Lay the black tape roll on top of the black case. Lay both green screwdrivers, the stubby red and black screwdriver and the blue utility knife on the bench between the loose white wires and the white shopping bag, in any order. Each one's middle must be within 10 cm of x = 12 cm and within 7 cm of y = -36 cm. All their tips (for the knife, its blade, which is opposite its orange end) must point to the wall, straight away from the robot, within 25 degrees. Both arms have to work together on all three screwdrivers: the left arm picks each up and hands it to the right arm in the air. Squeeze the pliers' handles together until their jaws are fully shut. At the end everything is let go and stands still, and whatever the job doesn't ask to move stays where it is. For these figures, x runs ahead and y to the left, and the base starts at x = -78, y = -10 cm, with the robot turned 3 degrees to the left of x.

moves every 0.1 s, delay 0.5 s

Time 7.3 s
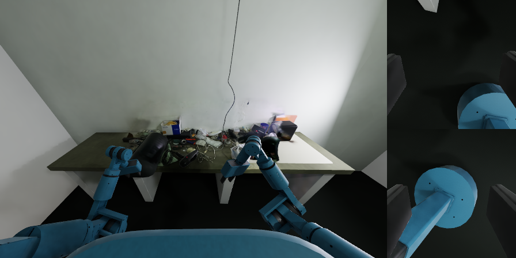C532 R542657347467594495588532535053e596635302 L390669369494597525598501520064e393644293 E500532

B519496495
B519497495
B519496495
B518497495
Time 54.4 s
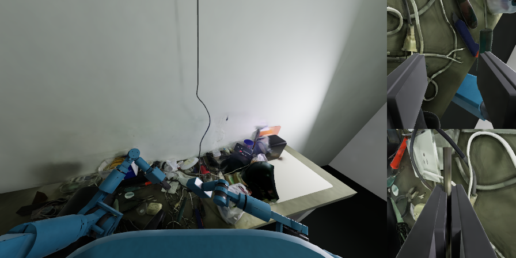C532 R489686353440576526574565481002e595638290 L448674349560576474564435458035e383633298 E500532

R536515512497488478498 L442516513514516512506
R523525506497491483498 L441516512514516512500
R509534503498493488498e462500493 L441516512513516512500
R505533500499495492498e469505490 L442516512513516512500
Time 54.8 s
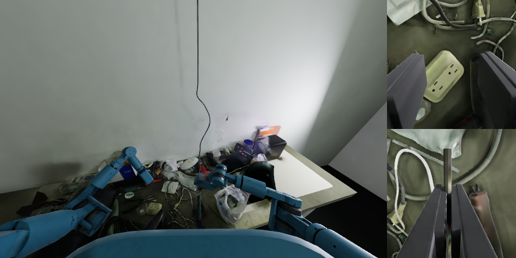C532 R510693358470594513595531496002e594625305 L422682355537590479559460430035e371627300 E500532

R504528499499499496498 L443515511513516512500
R504519500 L450514509511513510505
R505513500 L457512508510511509505
R504507500 L466509505508509507500
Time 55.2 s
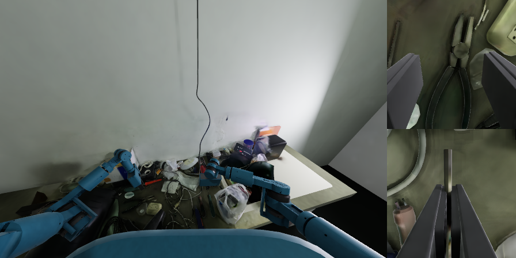C532 R521704362495600506599505510002e584618310 L397688362516598494543487411040e358624296 E500532

L473507503505508505500
R500500500500500500514 L486504502502504503500e497502493
R500500500500500500513 L496501500e502504497
R500499500500499500506
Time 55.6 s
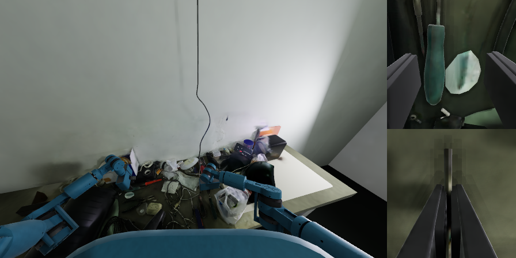C532 R523713362498600505599501511002e577619307 L375694367501599511523510403045e348622289 E500532

R500499500
hold
hold
hold
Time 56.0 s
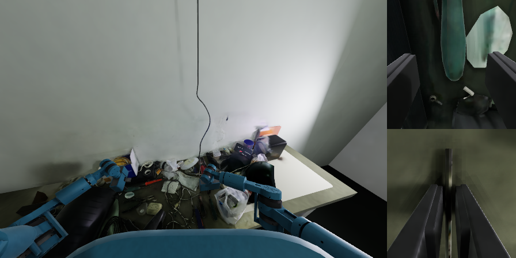C532 R523714362498600505599501511015e577620307 L368696368497599516515516402045e344622285 E500532

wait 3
R500493500 L501511501
R500487500 L502522502501499500500
R500477500 L502525502500498500494
R501468501 L501525502499499500494
R500466501 L500520503
R500466502 L500516502
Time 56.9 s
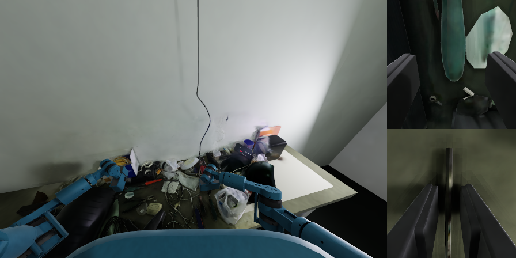C532 R522713361498600505599501512015e578619308 L368698368497599516516516403045e346623285 E500532

R500474501 L500512501
R500481501 L500510501
R500491501 L500505501500500500460
R500498501 L500500500500500500460
